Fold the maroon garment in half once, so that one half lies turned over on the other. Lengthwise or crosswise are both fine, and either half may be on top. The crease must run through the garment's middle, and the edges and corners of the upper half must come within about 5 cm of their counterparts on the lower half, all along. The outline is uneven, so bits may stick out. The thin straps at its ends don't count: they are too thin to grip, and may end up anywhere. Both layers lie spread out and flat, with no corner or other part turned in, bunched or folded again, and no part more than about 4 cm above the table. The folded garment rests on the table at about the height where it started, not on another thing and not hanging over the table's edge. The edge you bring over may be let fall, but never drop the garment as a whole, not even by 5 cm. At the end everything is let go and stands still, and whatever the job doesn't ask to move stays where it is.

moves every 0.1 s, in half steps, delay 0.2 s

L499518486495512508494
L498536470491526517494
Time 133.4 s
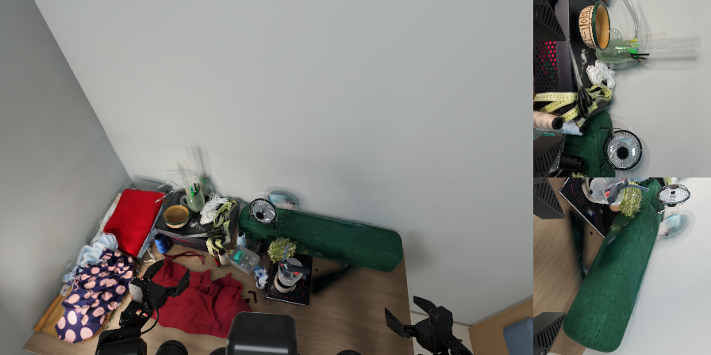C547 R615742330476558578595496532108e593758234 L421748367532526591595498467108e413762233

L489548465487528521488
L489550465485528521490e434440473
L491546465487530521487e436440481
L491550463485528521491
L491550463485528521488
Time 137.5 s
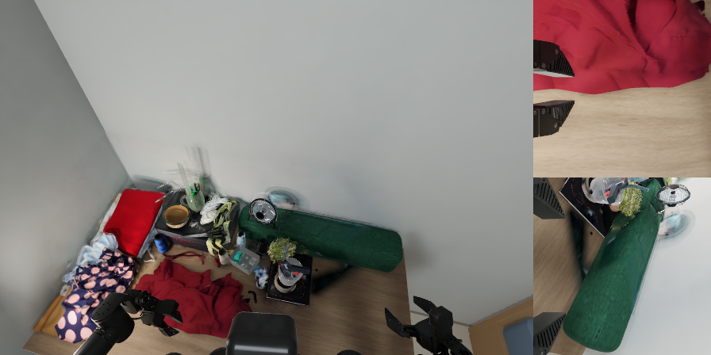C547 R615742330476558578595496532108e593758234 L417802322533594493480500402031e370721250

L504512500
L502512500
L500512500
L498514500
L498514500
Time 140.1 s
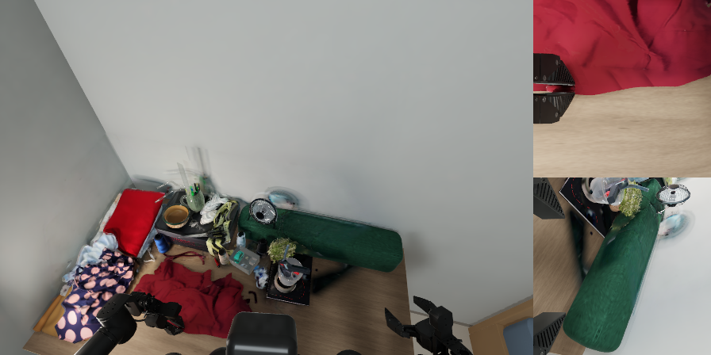C547 R615742330476558578595496532108e593758234 L418808322534594493479500402010e369721253

L508400531
L511402545504504500492
L516412561504504500492
L519420571504504502492
L517440571
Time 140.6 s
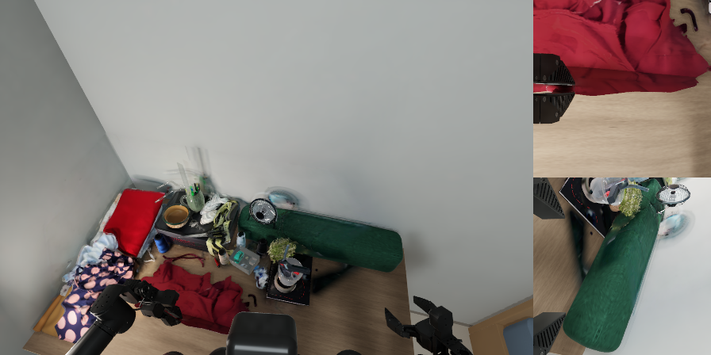C547 R615742330476558578595496532108e593758234 L419786329534594492479499402010e368719257

L515456571502504500492
L513468563
L513480563
L515490569500502500492
L515492567
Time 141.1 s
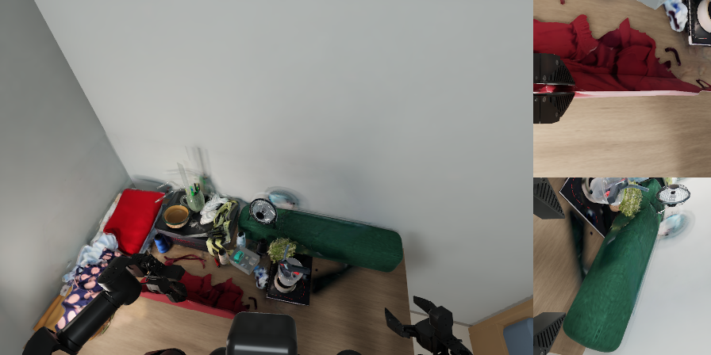C547 R615742330476558578595496532108e593758234 L424776345534594492476500403010e366711276

L513504565502502502492
L513514567
L512518561500502500492
L510530559
L510542557498502500492
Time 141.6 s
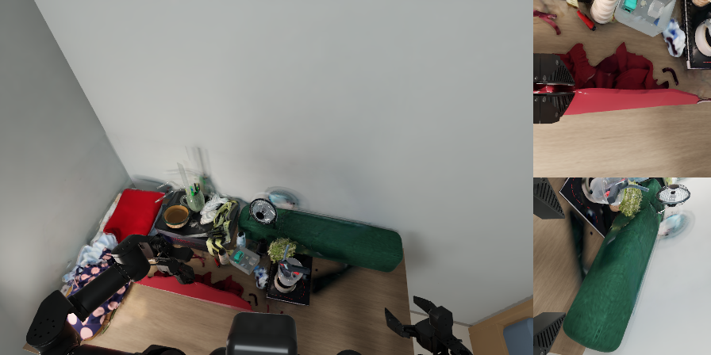C547 R615742330476558578595496532108e593758234 L429777364534594492474501403010e370700296

L510542551
L507550546
L505556540
L504554534498502502491
L502534522
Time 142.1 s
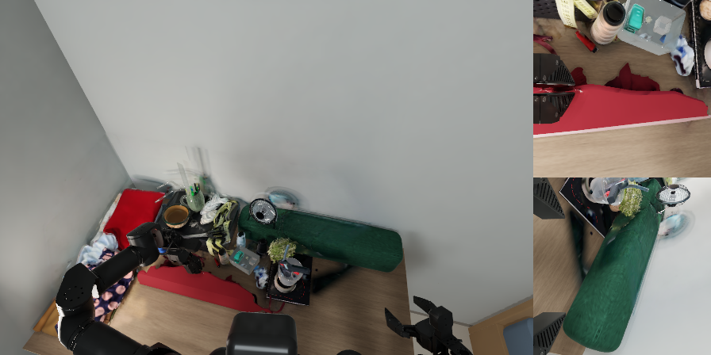C547 R615742330476558578595496532108e593758234 L432787375534594491473501404010e376697310

L503530514
L503530512
L503530510
L503524508
L503520508
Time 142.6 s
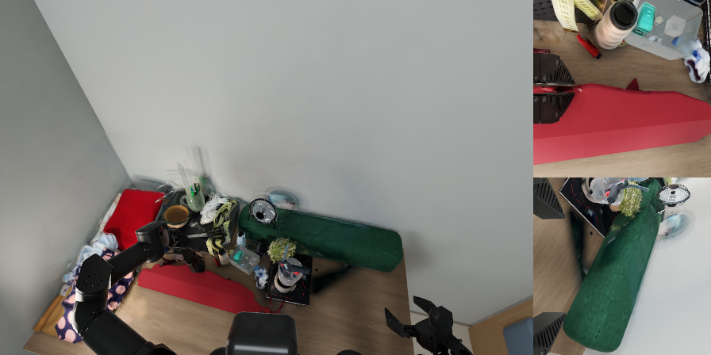C547 R615742330476558578595496532108e593758234 L432797379532594490472499404010e381699317

L502514506
L503512508
L503512508
L503512508
L503510508
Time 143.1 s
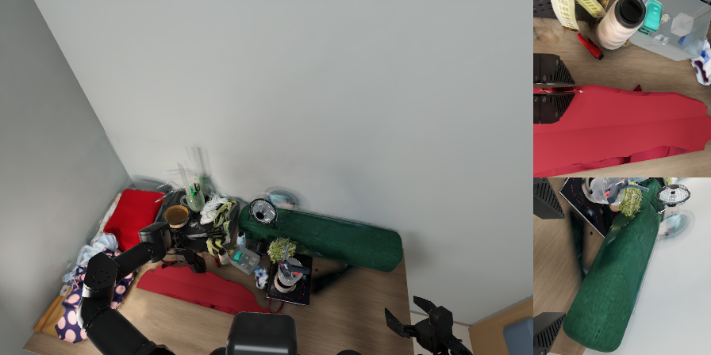C547 R615742330476558578595496532108e593758234 L432800380532594490472499404010e383701319

L502506506
L502500504
L502498504
L502498504
L502498504
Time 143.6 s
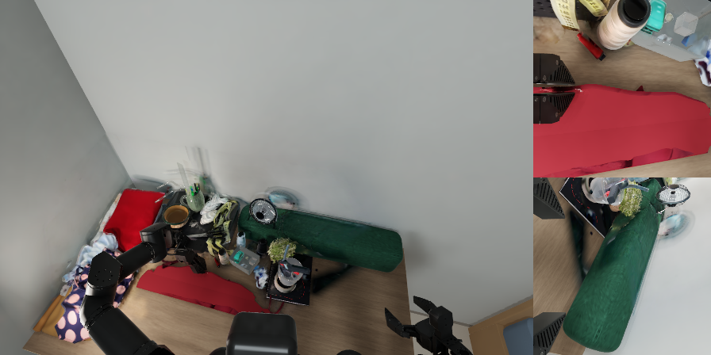C547 R615742330476558578595496532108e593758234 L432802381532594490472499404010e384702320

L502498504
L502498504
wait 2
L502500500500500500521
L502500500500500500521
L500500498500500500518
L500500498500500500508
hold
